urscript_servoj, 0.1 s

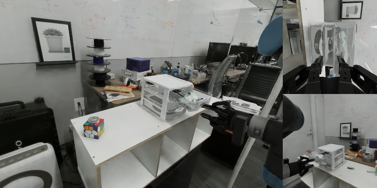R joints -224 -34 147 -281 -49 -98, 495 -66 105, 99 -4 -16, 16 0 99, 30. Camera 288 477 375, 70 -60 -39, -63 -77 7
servoj([-3.9121, -0.5885, 2.5667, -4.9064, -0.8501, -1.7141])
rq_move(166)

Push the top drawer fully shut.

servoj([-3.8407, -0.6288, 2.4990, -4.8113, -0.9173, -1.6928])
